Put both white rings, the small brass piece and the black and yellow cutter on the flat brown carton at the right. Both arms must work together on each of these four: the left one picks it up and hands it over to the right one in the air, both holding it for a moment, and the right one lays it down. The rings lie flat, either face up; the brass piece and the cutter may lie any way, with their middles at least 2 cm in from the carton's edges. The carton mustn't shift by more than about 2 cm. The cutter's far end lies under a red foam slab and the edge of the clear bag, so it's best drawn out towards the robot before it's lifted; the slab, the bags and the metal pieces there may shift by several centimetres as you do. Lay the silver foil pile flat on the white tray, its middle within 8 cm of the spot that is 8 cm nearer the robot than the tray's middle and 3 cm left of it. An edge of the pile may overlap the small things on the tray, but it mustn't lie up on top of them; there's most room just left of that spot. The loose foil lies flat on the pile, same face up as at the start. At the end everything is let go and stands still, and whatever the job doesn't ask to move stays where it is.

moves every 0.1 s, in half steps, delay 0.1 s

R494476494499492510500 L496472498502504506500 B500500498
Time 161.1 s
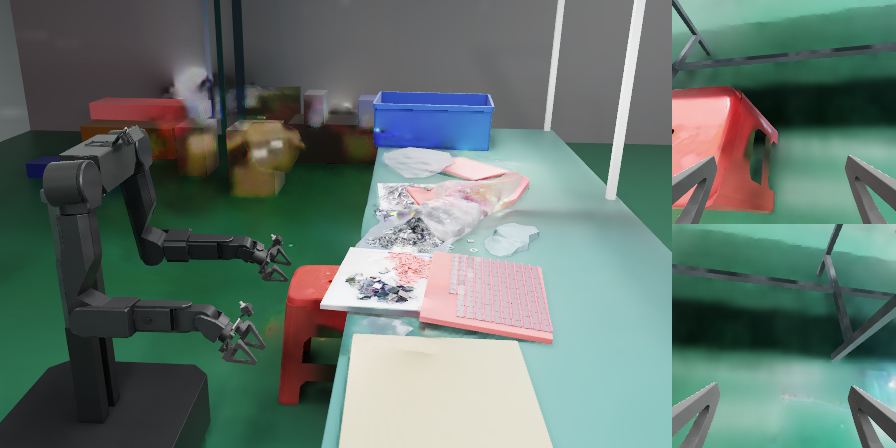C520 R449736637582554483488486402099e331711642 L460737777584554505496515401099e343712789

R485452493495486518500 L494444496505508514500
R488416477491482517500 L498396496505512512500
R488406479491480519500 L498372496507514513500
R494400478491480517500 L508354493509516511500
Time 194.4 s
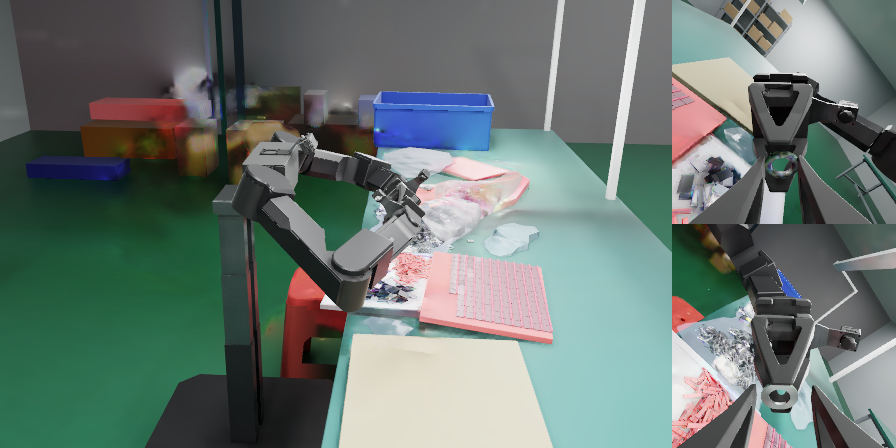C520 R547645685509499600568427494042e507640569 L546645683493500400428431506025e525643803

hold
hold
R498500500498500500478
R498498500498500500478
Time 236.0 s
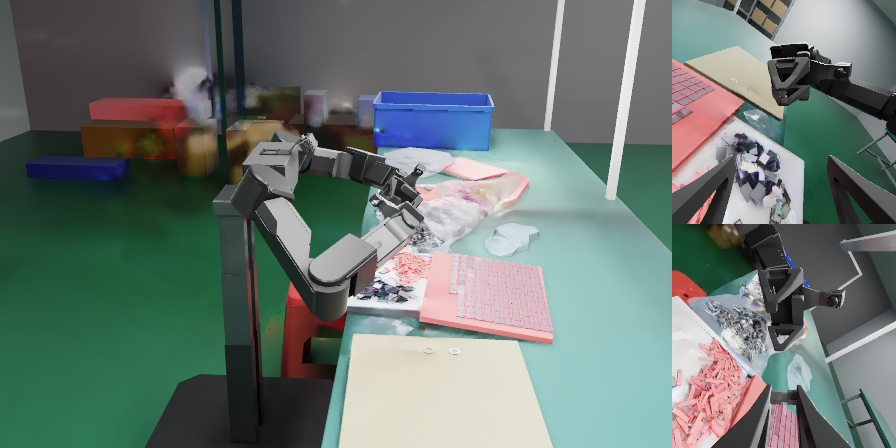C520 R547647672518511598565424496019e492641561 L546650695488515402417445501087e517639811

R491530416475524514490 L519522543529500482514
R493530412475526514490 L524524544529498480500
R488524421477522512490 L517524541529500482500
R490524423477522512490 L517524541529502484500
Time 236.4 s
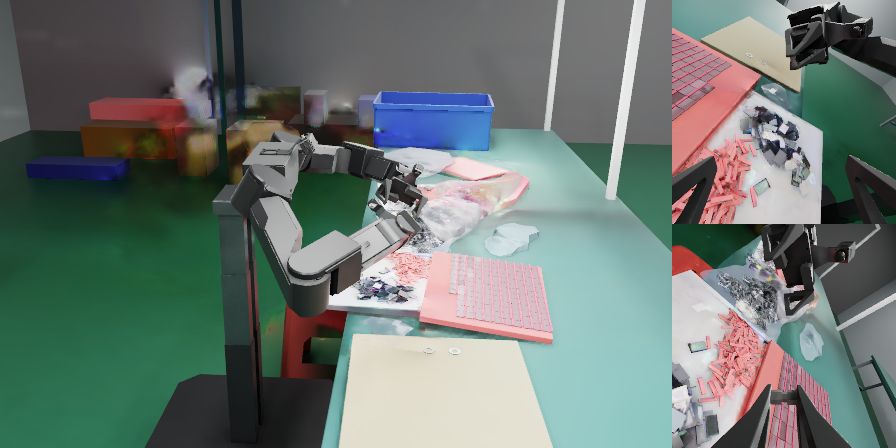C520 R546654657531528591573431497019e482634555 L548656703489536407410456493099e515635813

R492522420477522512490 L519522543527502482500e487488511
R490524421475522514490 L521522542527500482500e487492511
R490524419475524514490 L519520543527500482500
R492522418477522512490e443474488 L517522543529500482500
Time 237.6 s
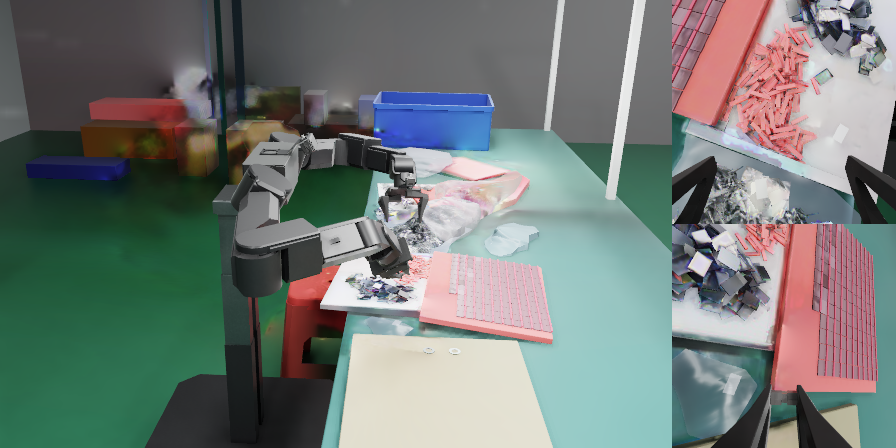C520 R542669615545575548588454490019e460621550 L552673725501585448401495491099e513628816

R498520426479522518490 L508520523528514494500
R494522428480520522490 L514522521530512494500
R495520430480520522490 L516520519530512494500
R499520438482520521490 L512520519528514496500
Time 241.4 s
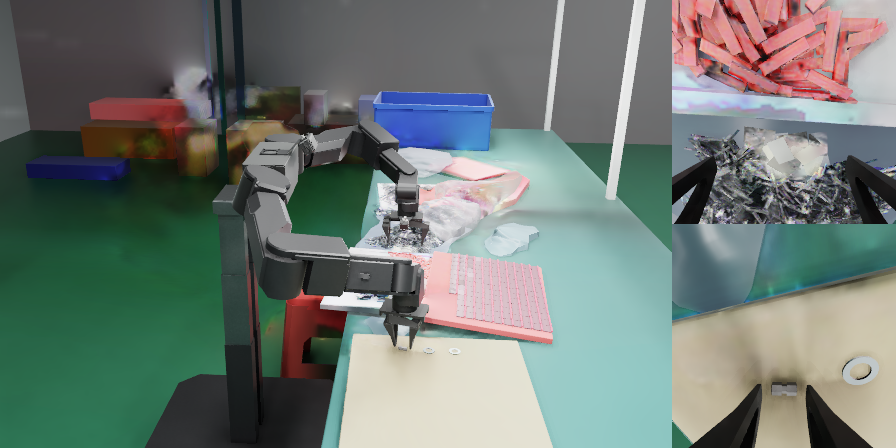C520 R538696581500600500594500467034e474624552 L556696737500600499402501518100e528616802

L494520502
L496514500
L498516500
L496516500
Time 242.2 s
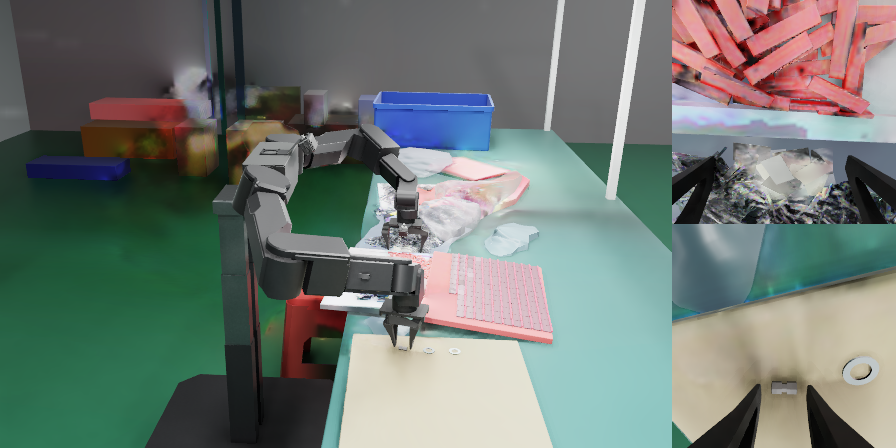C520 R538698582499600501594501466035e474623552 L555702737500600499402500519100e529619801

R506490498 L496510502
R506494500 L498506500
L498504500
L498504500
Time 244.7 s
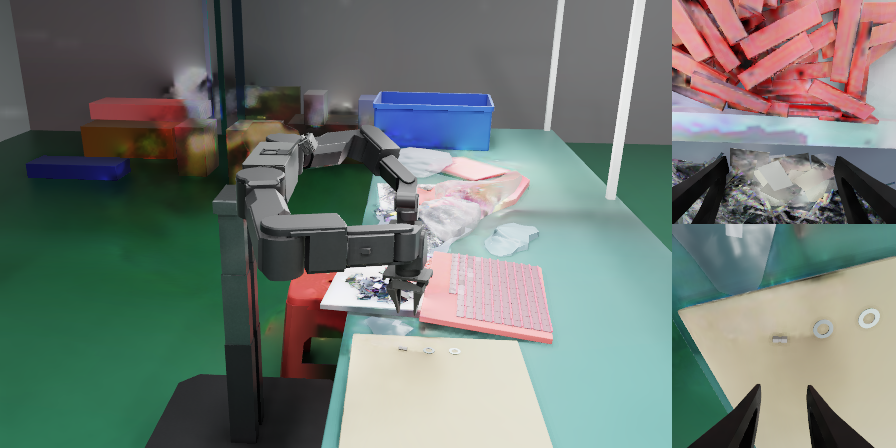C520 R540675581501600499594498467035e472614552 L555702737499600499402500519081e529620801

R490504501 L498430496
R492502501 L502414496
R494504500e502482502 L478428476
R498504500e504478504 L459444459
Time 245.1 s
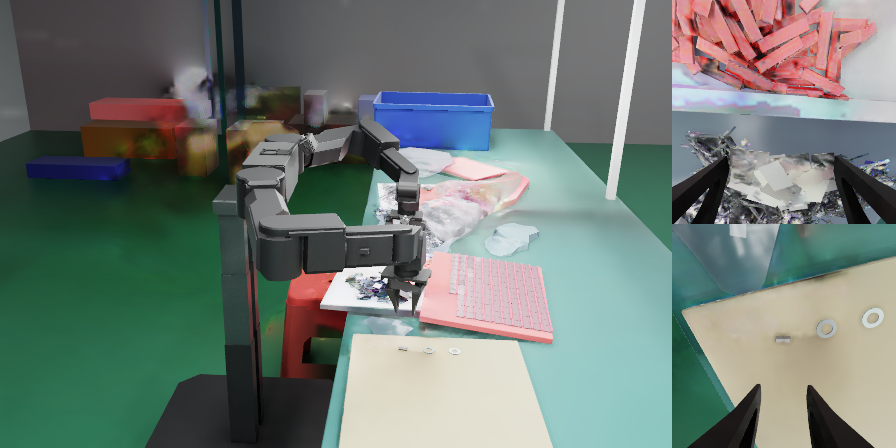C520 R538676582499600502594501467035e471613552 L555691736499600501401499516081e529615801

R504492494 L455462459496506500500
R506494500 L454472453496508498500e511468481
L452478446e520468470
L442480448500508498500
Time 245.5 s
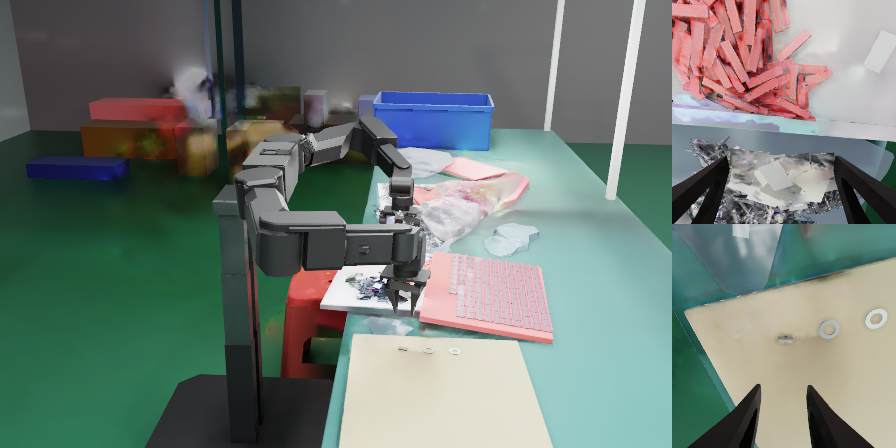C520 R538675582500600500594500467035e472611553 L549688730499600500401499514081e530612799

Re506478506 L436486447498510500500
Re506476506 L434488447498506502500
R504492498 L438488449498508502500e527476456
R502500504 L436488449498510502500e530472448
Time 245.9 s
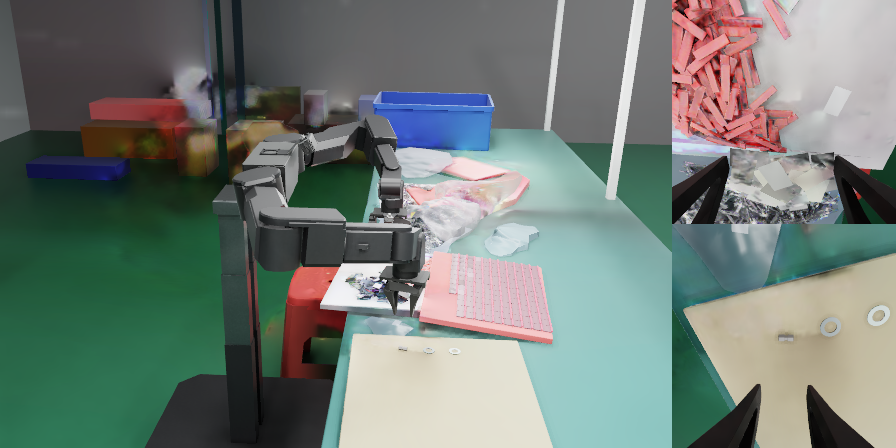C520 R538675581500600500594500466035e472609553 L538687718499600498401499515081e535609791

R502502506 L436486453502506500500
R500504504 L442482452500508498500
L436486451498510502500
Re506480506 L436486451498506502500e529478432
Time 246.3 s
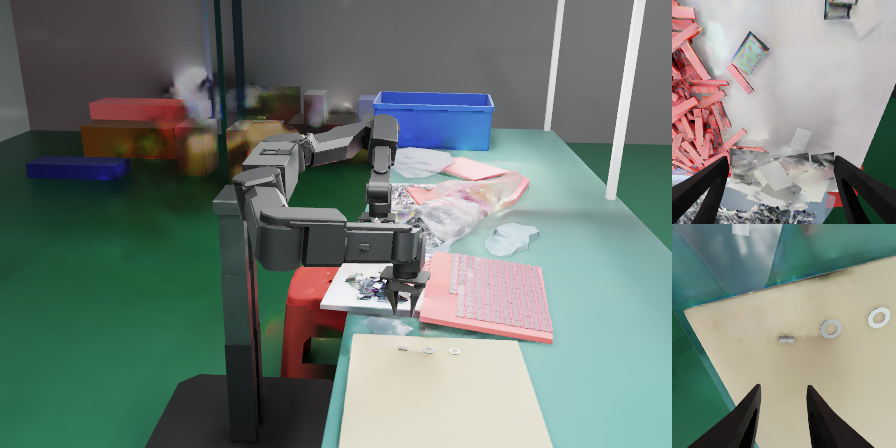C520 R538676581500600500594500466035e472609553 L531687710500600500401500515081e541608781

R502496502e506478506 L443488458498508500500e525474432
R502494500 L445500468502510500500
L455506469
L462506481
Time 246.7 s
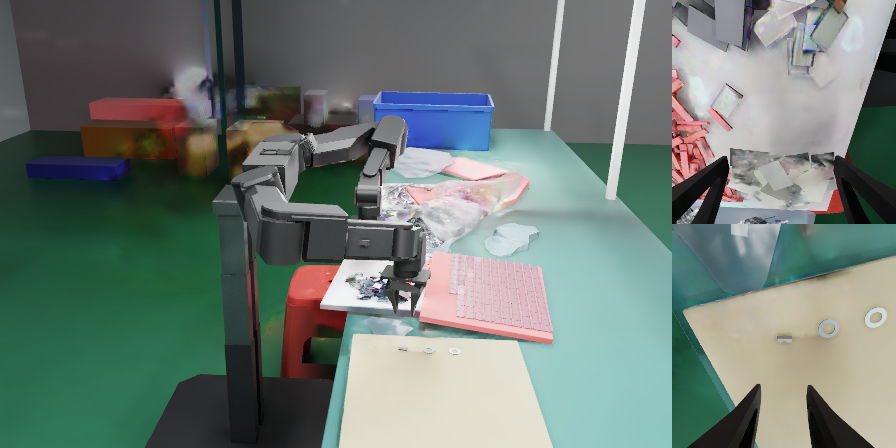C520 R539675582501600500594499467035e472606554 L523687700501600499401501514081e546607769

R496504500 L467520495500508504500
R498504500 L484526503e507508481
L486522503e505506486
R502496500 L492516503
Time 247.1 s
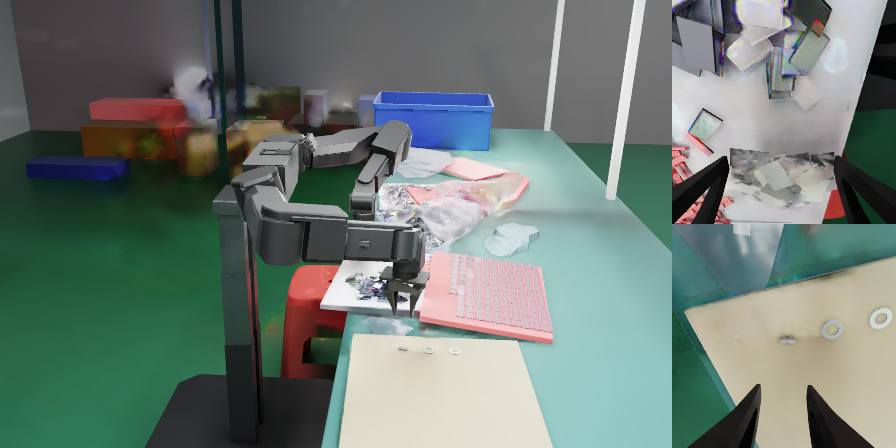C520 R538676582499600500594501466035e473606554 L519691698499600499401499516081e548610764

R502496498 L496514502
R502496500 L494516504
L496512502
L498510502
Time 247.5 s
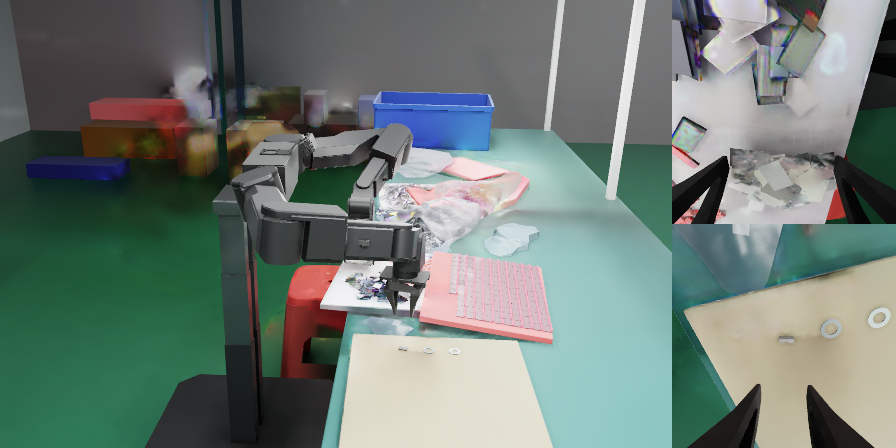C520 R538675581500600500594500466035e472606554 L517695698498600499402498518081e549612762

L502510500
L502510502e500522506
L502510500e501524508
L500506500
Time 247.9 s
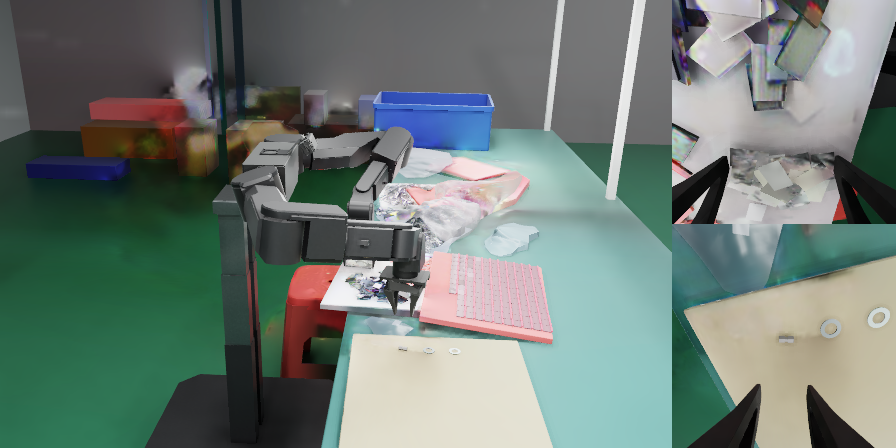C520 R538675581500600500594500466035e472606554 L517698698499600500402499519081e549615761

L506496502
L506494502
L506494502
L506496502
L506494502
L506496502
L506496502
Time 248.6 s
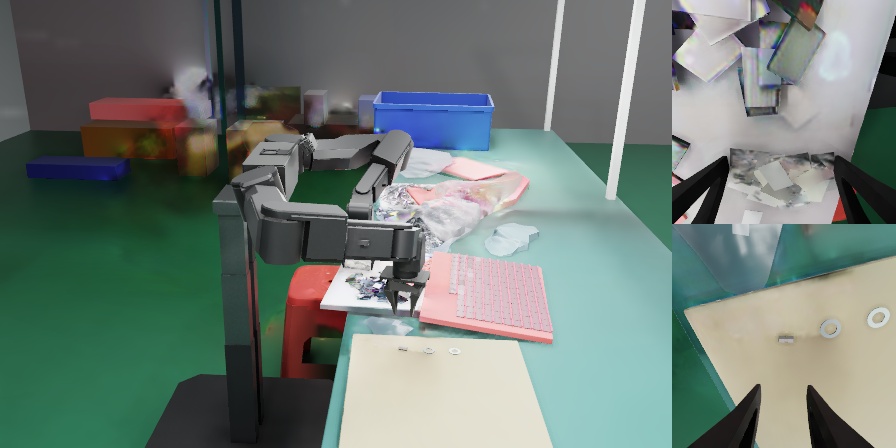C520 R538675581500600500594500466035e472606554 L517699699498600500402498518081e550617762

L502496500
hold
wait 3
L500500500500500500516
L500500500500500500516
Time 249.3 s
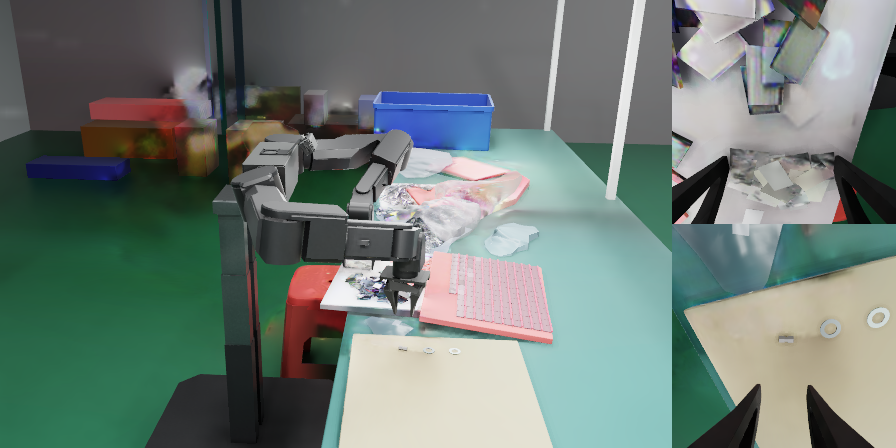C520 R538675581500600500594500466035e472606554 L517698698498600500402498518084e549617762

L500500500500500500512
hold
hold
hold
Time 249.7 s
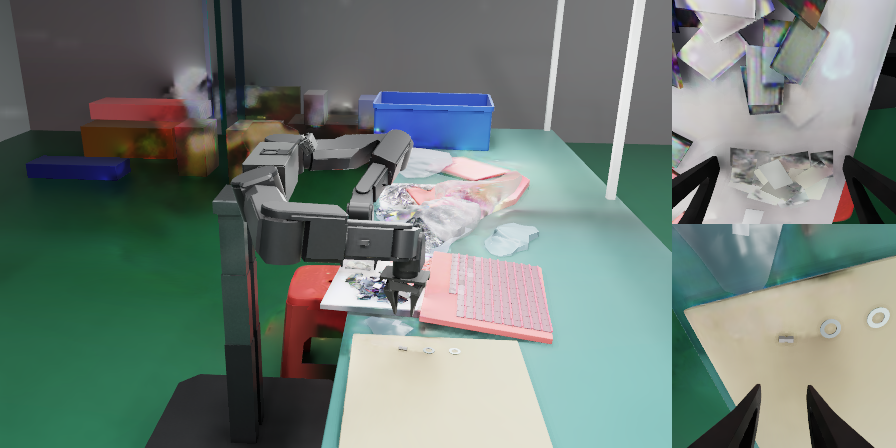C520 R538675581500600500594500466035e472606554 L517698698498600500402498518096e549616762

hold
L500478502
L500456502
L507420508
L509400513
L517400533495494492500
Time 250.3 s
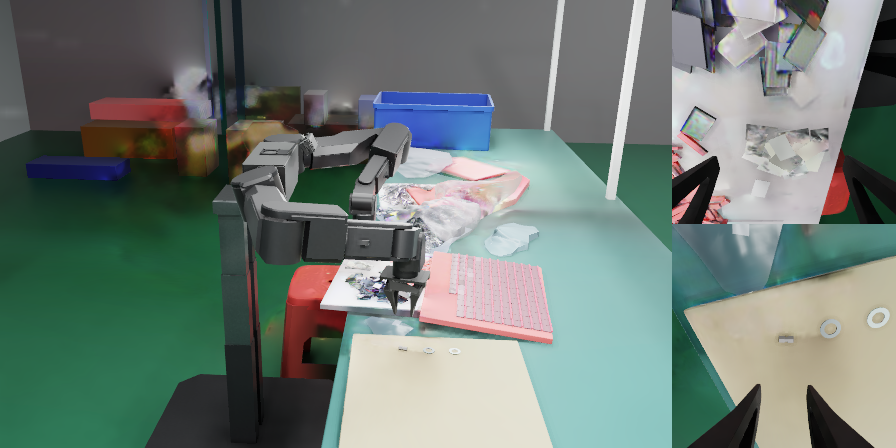C520 R538675581500600500594500466035e472606554 L519689699497600500401497517096e547610767

L520412551493484491500e444416583
L509446567491478493472e439440593
L514468571491476489472
L504490574493474493484
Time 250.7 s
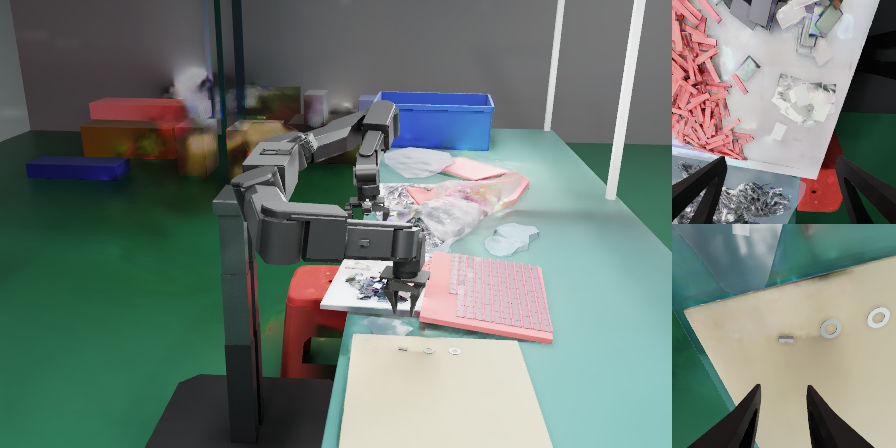C520 R538675581500600500594500466035e472606554 L525673709505600495400506503075e537596782

L502494574493474493500
L502492570491474491500
L506490570489472491500
L504492570491474491500
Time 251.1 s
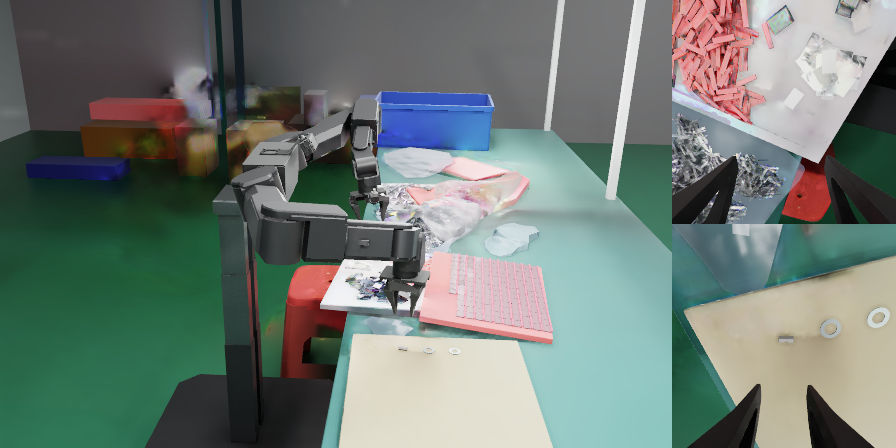C520 R538675581500600500594500466035e472606554 L528671723513599490402511482067e524597801

L506492570491472491500
L505492568491472491500
L507490568491472491500
L507490566489472491500
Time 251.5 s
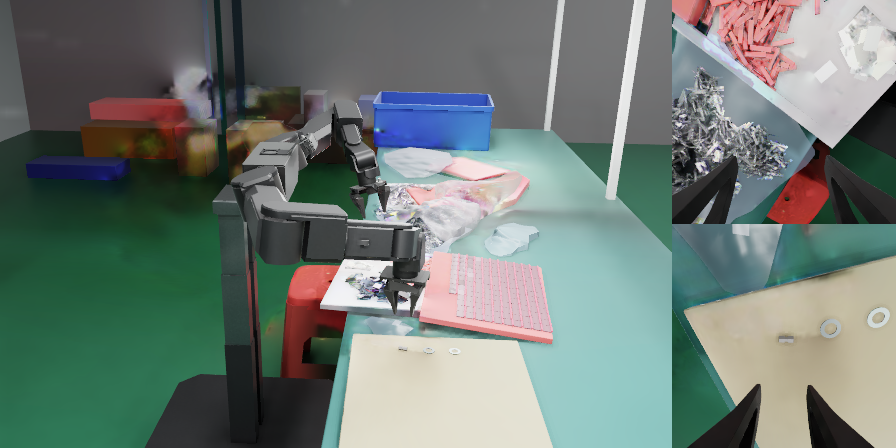C520 R538675581500600500594500466035e472606554 L531669737523597488409517461067e506601816

L509490565489472489500
L509492567489470491500
L513492567491470491500
L517490567491470489500
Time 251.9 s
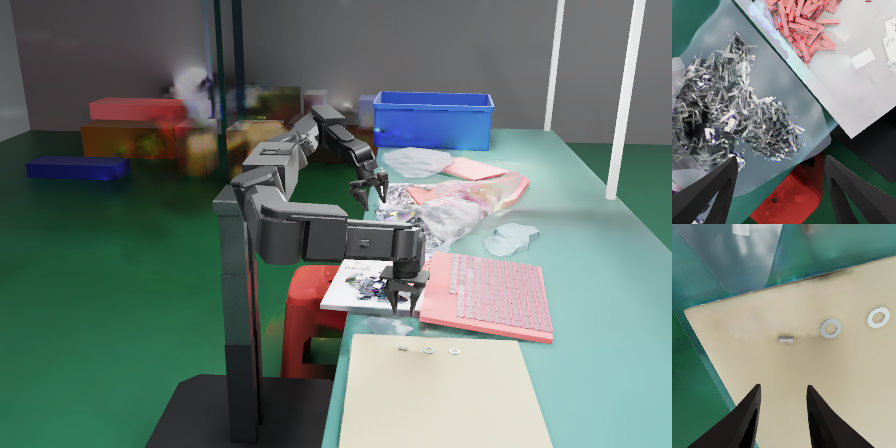C520 R538675581500600500594500466035e472606554 L533667752533593486422519441067e484608827

L520490569489468489500
L524488574489466489500
L524488574491468489500
L526486572491468489500
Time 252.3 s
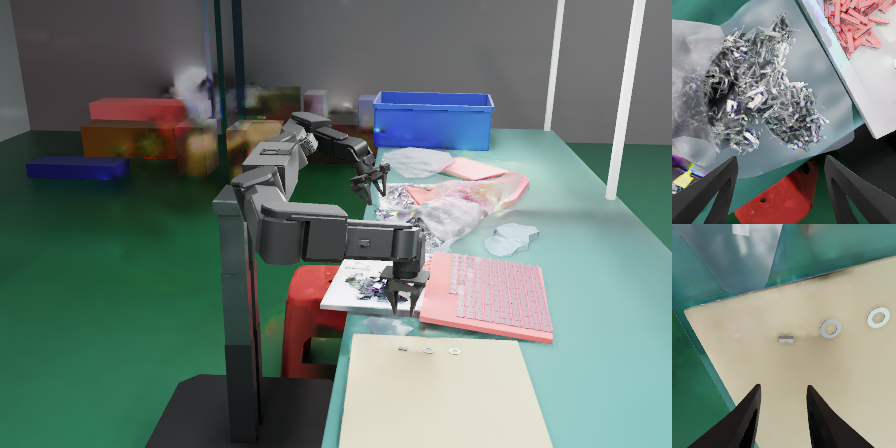C520 R538675581500600500594500466035e472606554 L536666765542590488437519425067e467614831

L524488572489468489500
L524488574489466489500
L524490576491466489500
L524494572491468491500e464500497
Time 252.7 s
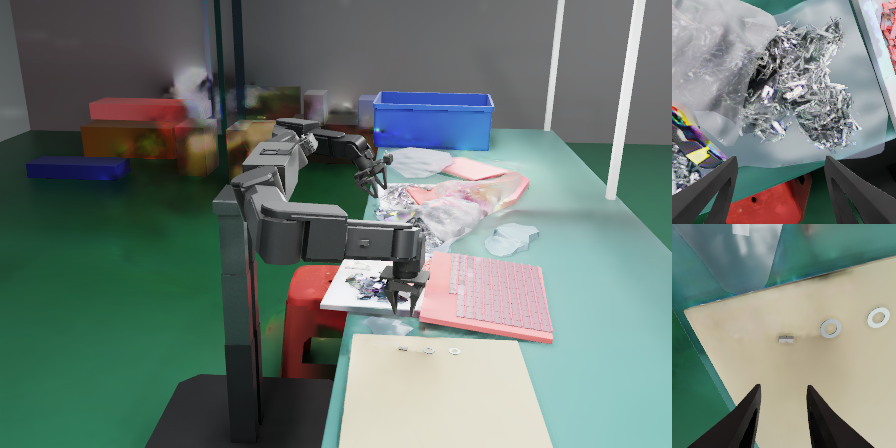C520 R538675581500600500594500466035e472606554 L539664776550586491454518413067e456618831

L524498572491466493500e472494496
L516518573490466501500
L518516569490466499500
L518522569490466503500
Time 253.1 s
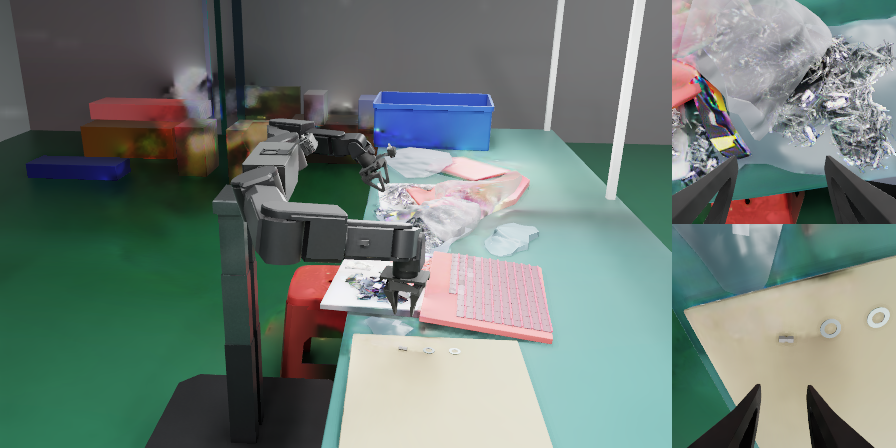C520 R538675581500600500594500466035e472606554 L544663790557582499476515404067e451618831

L519528565490468505500
L521532565490468505500
L521536563488468505500
L523538558491468507500
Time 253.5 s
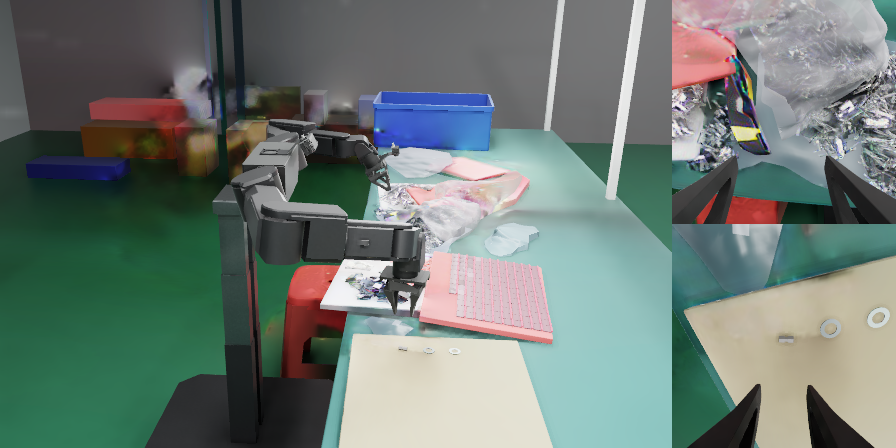C520 R538675581500600500594500466035e472606554 L547667803556582506499508400067e451618831

L525538558491468509500
L524538552491472507500
L520536551494474506500
L511526531496484506500
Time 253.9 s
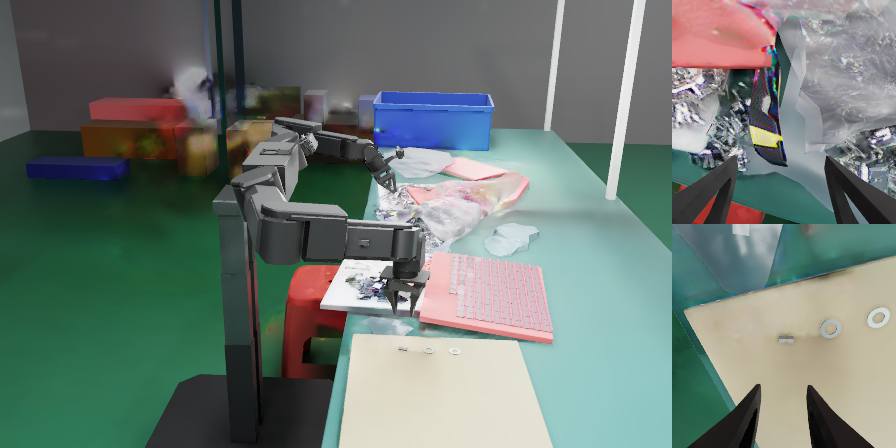C520 R538675581500600500594500466035e472606554 L552674815551585513523501403067e456617831

L509528517496490504500
L507534513496492504500
L505530512498494506500
L502528506498496506500
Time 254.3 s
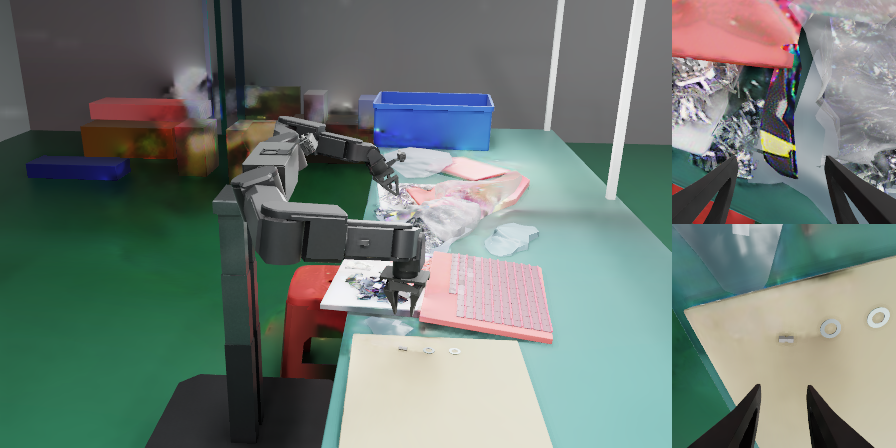C520 R538675581500600500594500466035e472606554 L553678819550585515529500404067e459617832

L500528500
L498530500
L498526498
L500524498
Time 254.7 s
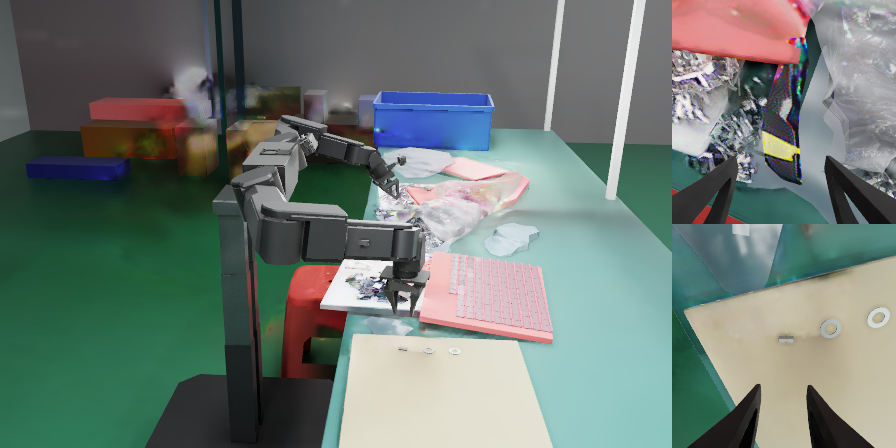C520 R538675581500600500594500466035e472606554 L554681819550586515530499405067e460616832

L500522496
L498524498
L500524498
L498520498
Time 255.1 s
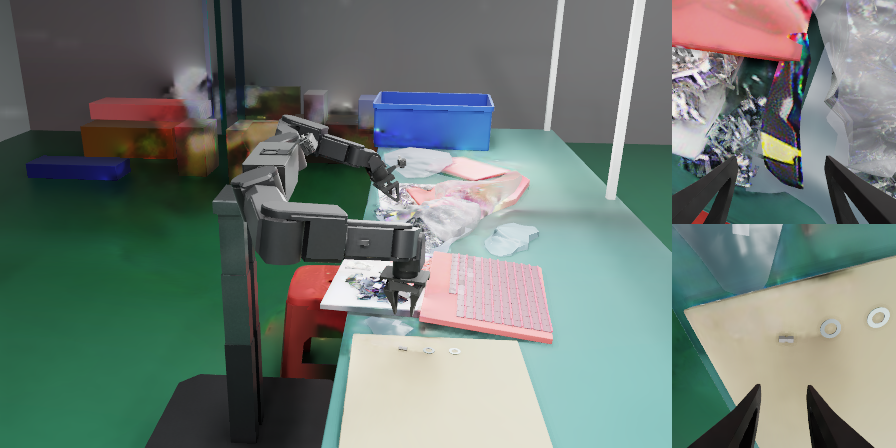C520 R538675581500600500594500466035e472606554 L554684819550586515530499405067e461616831

L500512498
L500508498
L500508498
L500508496
L500508496
L500508498
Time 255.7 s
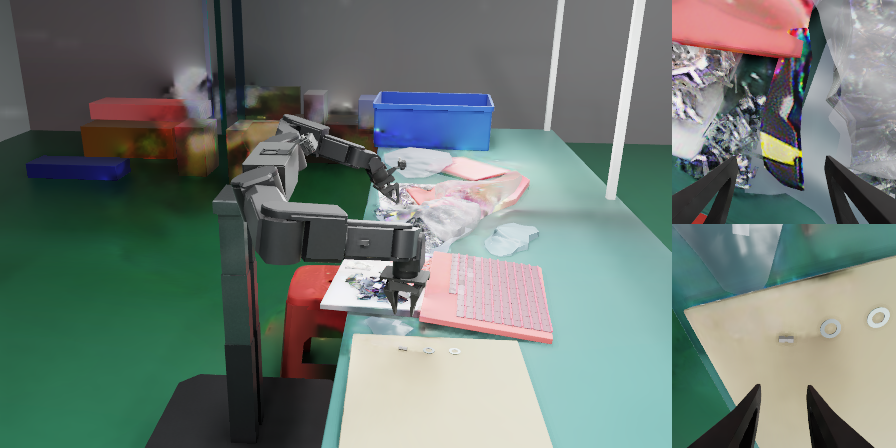C520 R538675581500600500594500466035e472606554 L554685819549586515529500404067e462616831

L498504500
hold
Le504490500
Le504490500
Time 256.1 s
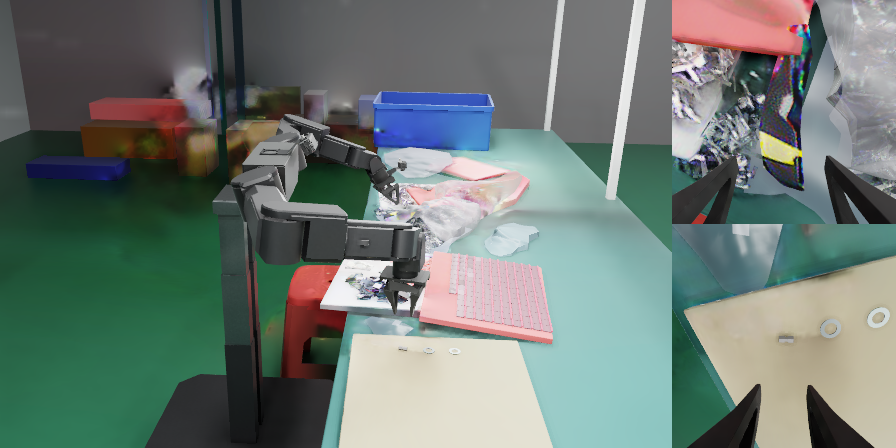C520 R538675581500600500594500466035e472606554 L553685819548586515530499405067e463616831

hold
L508490497
L508490499
L504496500
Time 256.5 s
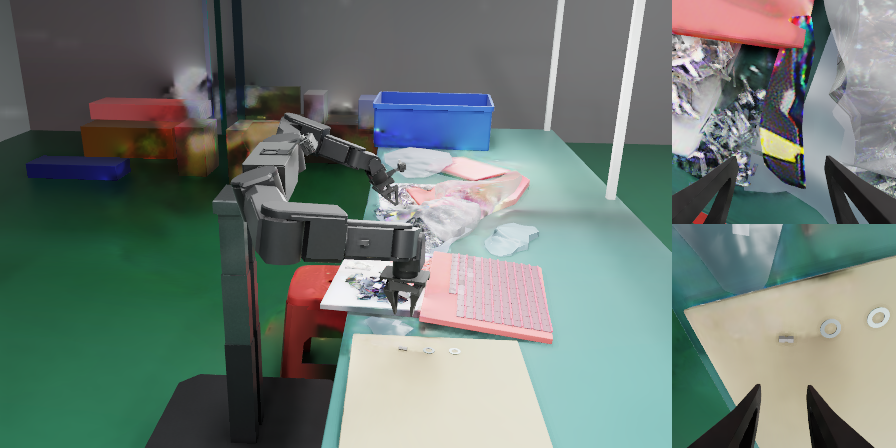C520 R538675581500600500594500466035e472606554 L553686819547587515530500405067e463615831

L504496500
hold
hold
hold
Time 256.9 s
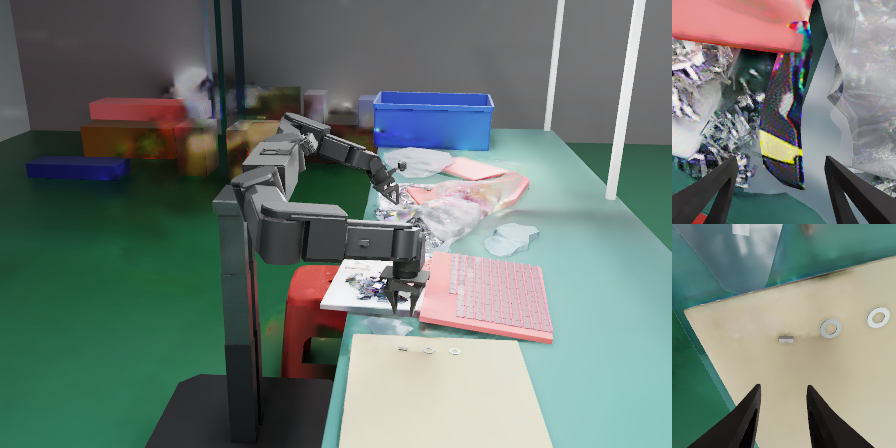C520 R538675581500600500594500466035e472606554 L553686819548587515529500404067e463615831

hold
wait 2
L502516500
L504534502500502500500
L500544504
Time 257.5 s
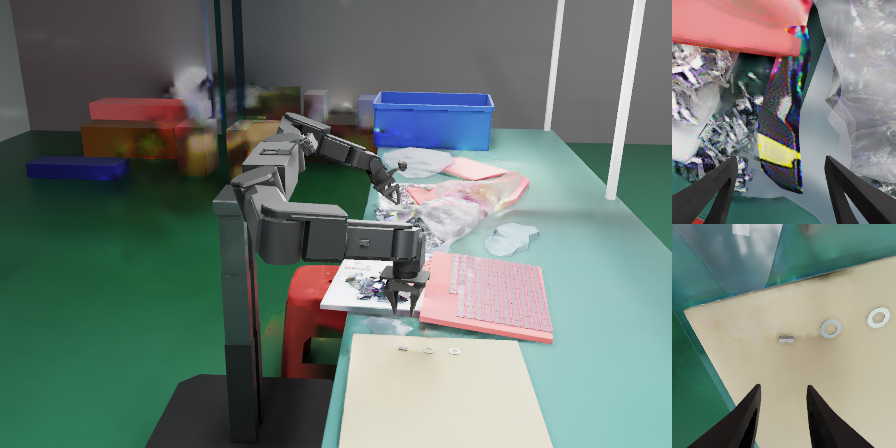C520 R538675581500600500594500466035e472606554 L555687819550586514529499404067e464614831

L499542508
L500532504
L502526498
L501516490
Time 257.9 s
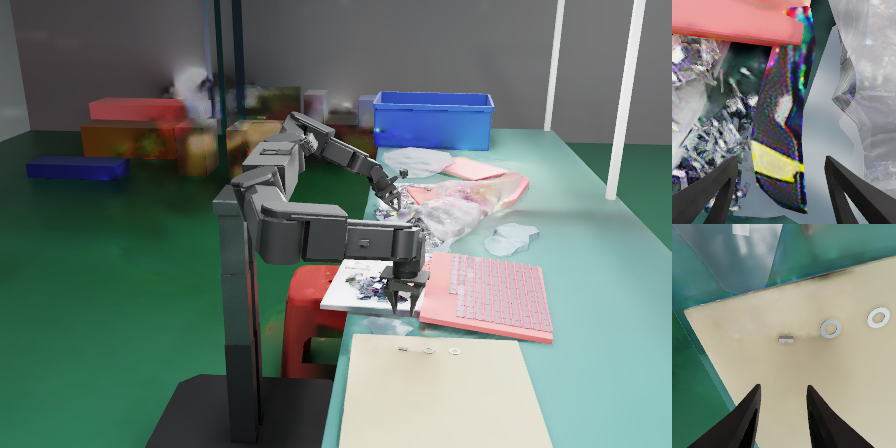C520 R538675581500600500594500466035e472606554 L556693818549586514528499404067e469614831

L501510488
L503506486
L501506482
L496510494
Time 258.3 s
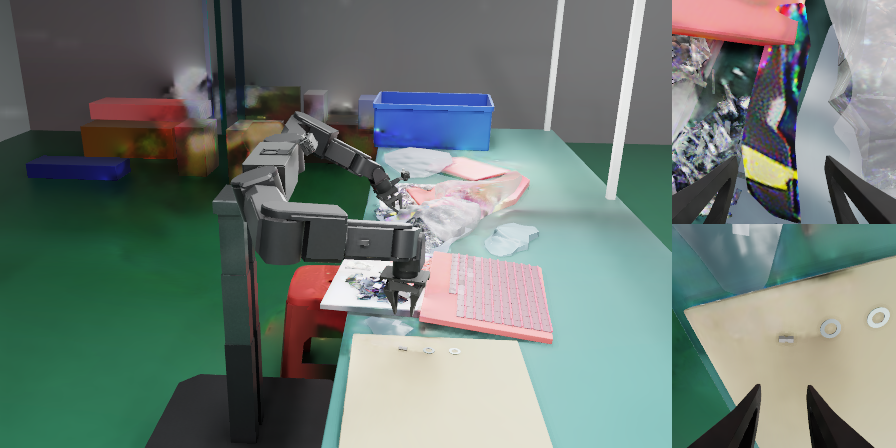C520 R538675581500600500594500466035e472606554 L557694818549586515529500404067e471614831

L493512507
L489516513
L489520515
L491516515
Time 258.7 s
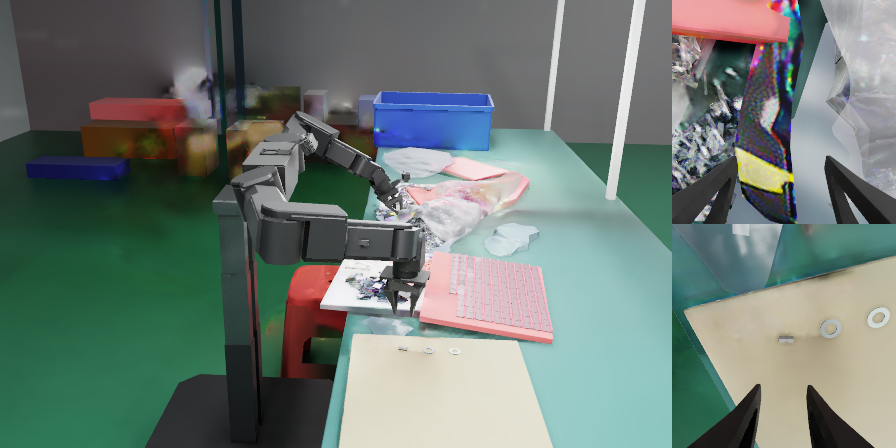C520 R538675581500600500594500466035e472606554 L557696817549586513527499404067e472614831

L493516513
L495516508
L493516507
L496514504
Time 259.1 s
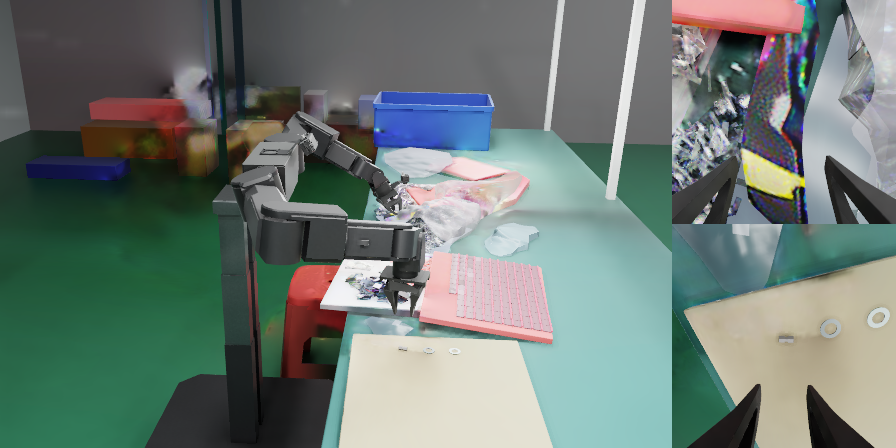C520 R538675581500600500594500466035e472606554 L556698819549586514528500404067e473614831

L500514502
L498512504
L496508502
L494504504
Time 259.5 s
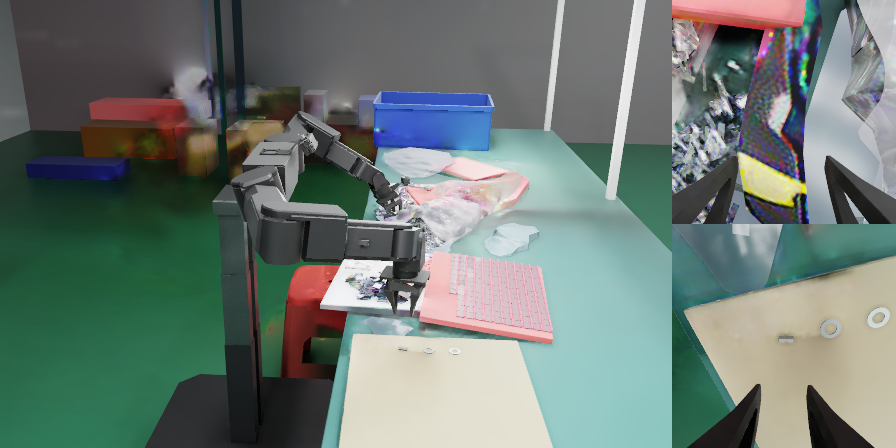C520 R538675581500600500594500466035e472606554 L557699819549586514528500404067e474614830

L494504502
L494504504
L496504502
L496502504
L496502502
hold
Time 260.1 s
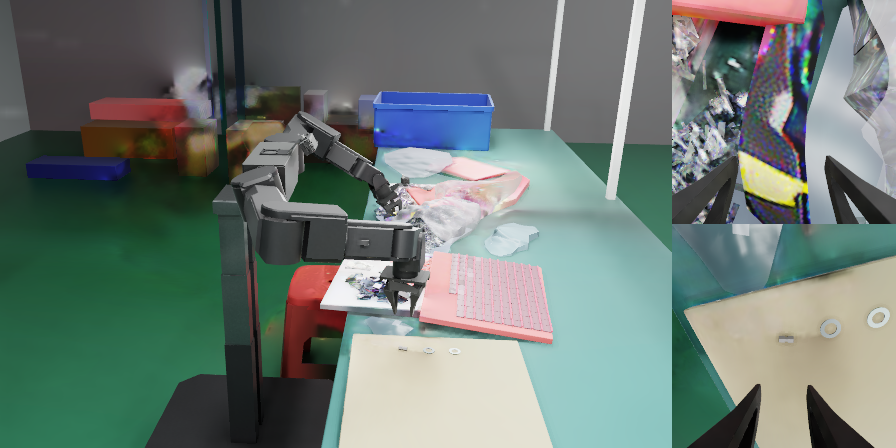C520 R538675581500600500594500466035e472606554 L557700819548586514528500404067e474614830

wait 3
L500500500500502500469
L500500500500502500469
L500498502500500500482
L500498502500500500484
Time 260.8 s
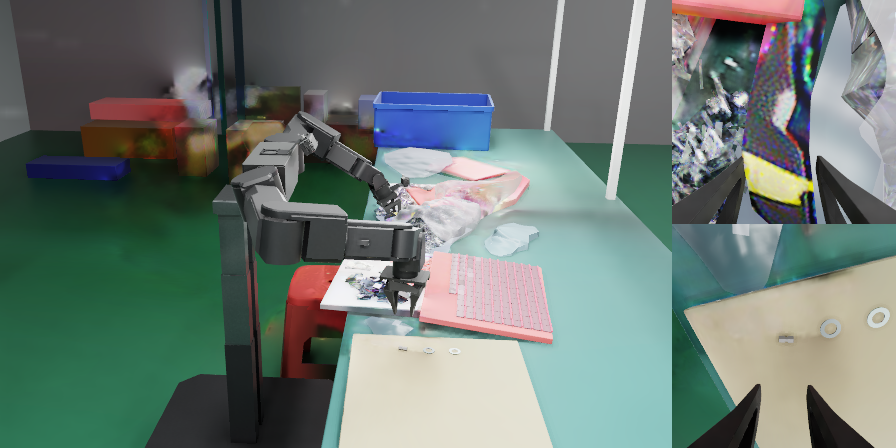C520 R538675581500600500594500466035e472606554 L557700818549586513527499404053e474614830

L500498502500500500484
L500498502500500500484
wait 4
L496486500499500508490
L492474501495500516490
L473474492495498510490
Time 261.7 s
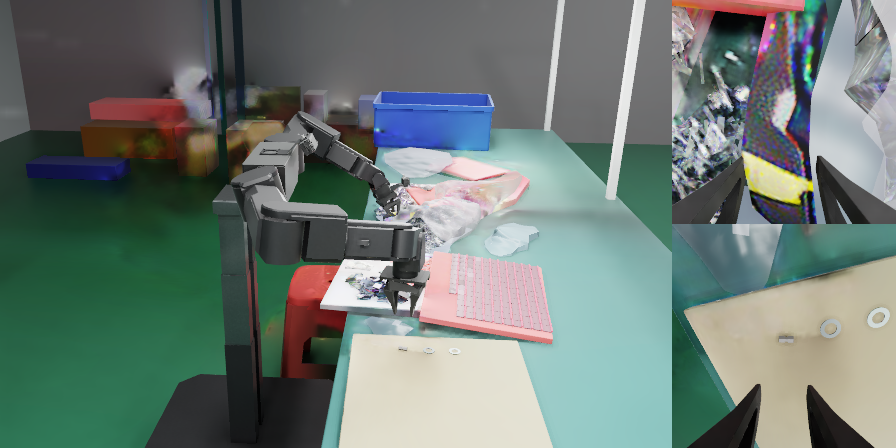C520 R538675581500600500594500466035e472606554 L554699818541591512527500404053e472614831

L459476487
L444480474
L444480452496508498490
L444476452496508498490
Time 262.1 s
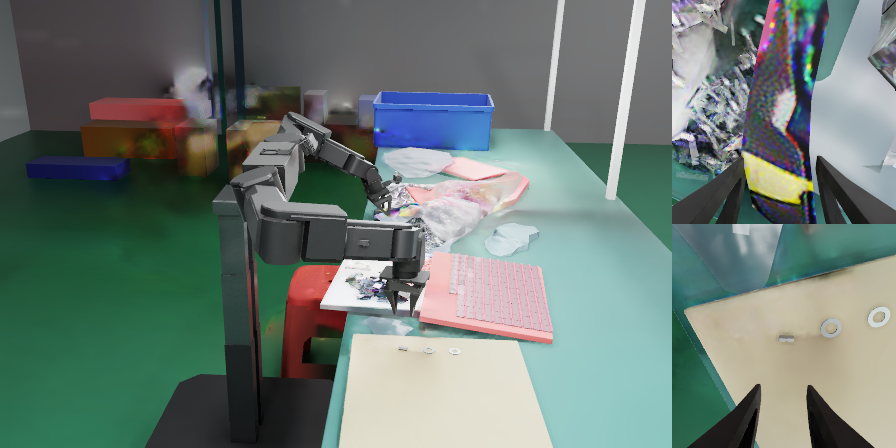C520 R538675581500600500594500466035e472606554 L543697819538592514531502405053e462614831

L442474457498506496490
R502492524506498500535 L453456460498506496490e439486495
R504484548512496497535 L463438461498508496490e441482493
R506484546510494497522 L479452468498508496490
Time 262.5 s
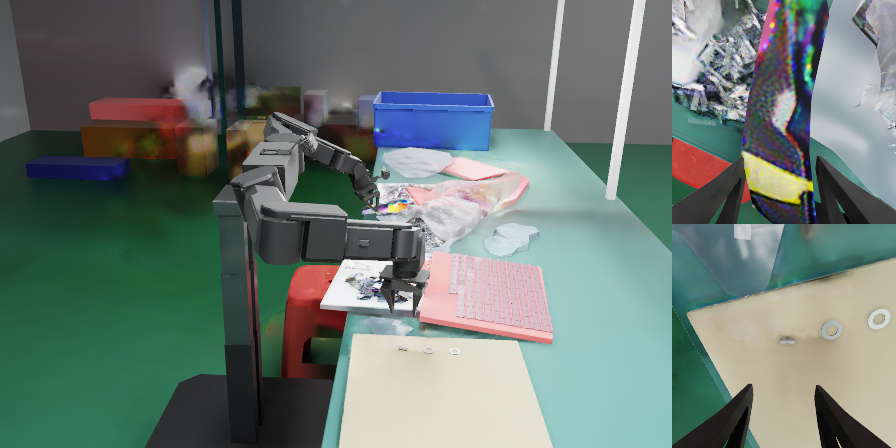C520 R538675584500600504594501466066e472606554 L533689815538592513530501405053e451614831

R506478554512494495500 L493456460497514492490
R509472567515496493500 L502454450498522494490
R507474564514494495500 L506456449497522492490
R507474566512492495500 L510466449497524490490
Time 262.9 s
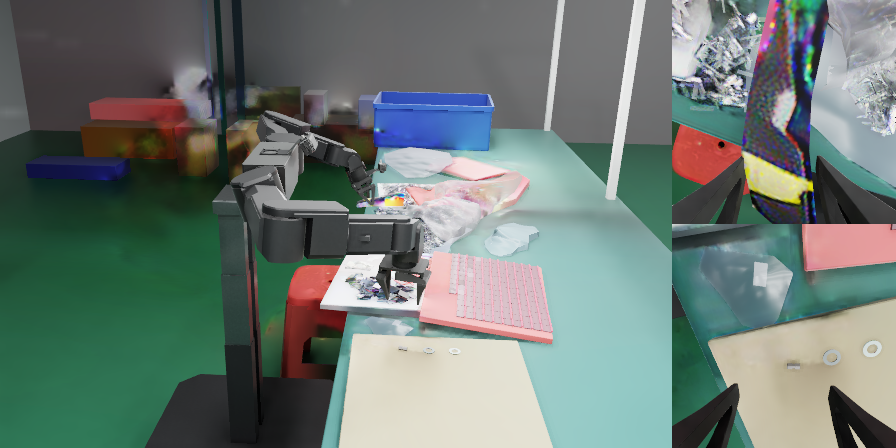C520 R539671595503599512595502468069e474605554 L532682810540591508521499402053e445612830

R508474570516494495500 L514472445497528490490
R505474564514492495500 L512474451497524490490
R505474562512492495500 L512474451497526490490
R506472572515494493500 L514474447497528490490
